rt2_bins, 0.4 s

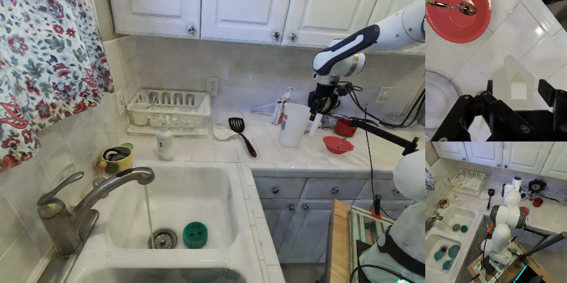R 311 -536 180, 0 0 -100, 23 97 0, 70. Camera 312 532 569, 39 -76 -51, -87 -49 6

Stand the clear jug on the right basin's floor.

0 128 128 127 128 128 128 63
